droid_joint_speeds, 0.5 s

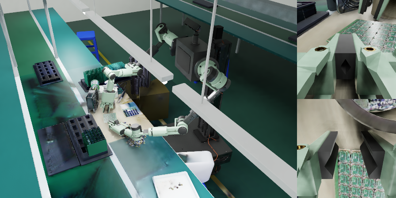R joints 154 -99 -89 -47 -6 99 118, 611 -156 23, 20 -11 -97, -97 12 -22, 25. L joints 50 100 -83 -44 -89 42 92, 613 -9 15, 37 -91 -21, -93 -37 -3, 0. Camera 867 1535 1282, -28 -78 -56, -94 34 0

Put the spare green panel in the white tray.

[0.00, 0.02, -0.07, 0.01, 0.07, -0.01, 0.04, 0.64, -0.01, 0.00, 0.00, 0.03, -0.02, 0.00, 0.02, 1.00]
